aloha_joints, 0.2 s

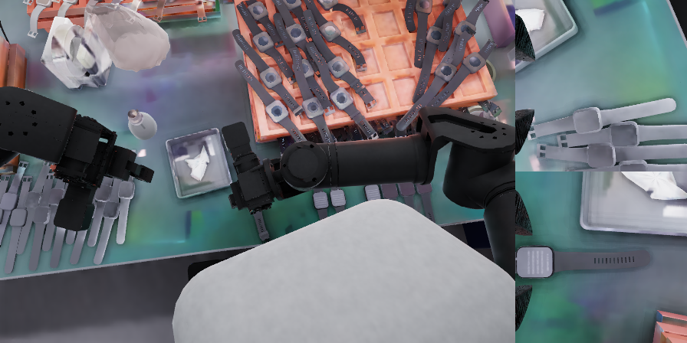R joints -59 -23 93 -103 -134 16 -78, 299 24 50, 9 2 -100, 19 -98 0, 48. L joints -86 63 -99 -104 -51 -61 -48, 374 276 135, 7 0 -100, 39 92 3, 46. Camera 150 30 886, 25 -3 -97, -14 -99 0
[-1.495, 1.101, -1.728, -1.818, -0.882, -1.066, -0.840, 0.50, -1.021, -0.401, 1.631, -1.802, -2.342, 0.277, -1.365, 0.52]

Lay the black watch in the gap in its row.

[-1.495, 1.101, -1.728, -1.818, -0.882, -1.066, -0.840, 0.50, -1.011, -0.397, 1.646, -1.778, -2.322, 0.280, -1.342, 0.53]
